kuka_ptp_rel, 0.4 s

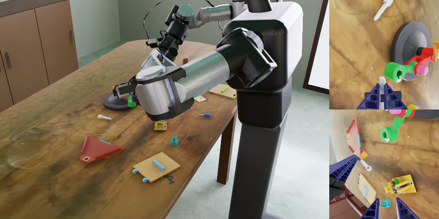R joints -63 -64 53 -89 -126 55 -67, 421 -53 173, 10 80 -59, -1 -60 -80, 20. L joints -48 74 -53 -133 36 59 -49, 424 146 123, 63 -23 -74, 60 -46 66, 7. Camera -241 1130 788, 40 -76 -51, -88 -47 0

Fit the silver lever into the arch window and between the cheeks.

R: PTP_REL {A1 -1.50, A2 2.95, A3 1.17, A4 8.32, A5 -5.11, A6 3.23, A7 9.07}
L: PTP_REL {A1 4.22, A2 -9.35, A3 3.11, A4 0.83, A5 -8.76, A6 2.55, A7 -14.97}
L: GRIP(0.0)
